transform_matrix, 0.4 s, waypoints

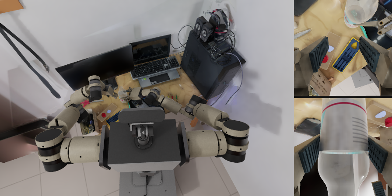R 472 152 116, 28 78 -56, -94 34 0, 56. L 413 216 201, 21 -11 -97, -32 -95 4, 47. Camera -188 -18 1236, 49 -1 -87, -5 -100 -2
right matrix: -0.186 -0.941 0.281 0.472 -0.529 0.337 0.779 0.152 -0.828 -0.004 -0.561 0.116; gripper: 0.056
left matrix: 0.924 -0.319 0.209 0.413 -0.303 -0.947 -0.107 0.216 0.232 0.035 -0.972 0.201; gripper: 0.047

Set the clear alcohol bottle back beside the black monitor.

right matrix: -0.184 -0.942 0.282 0.472 -0.530 0.336 0.779 0.152 -0.828 -0.006 -0.561 0.116; gripper: 0.046
left matrix: 0.786 -0.575 0.227 0.413 -0.554 -0.818 -0.151 0.193 0.272 -0.007 -0.962 0.242; gripper: 0.048
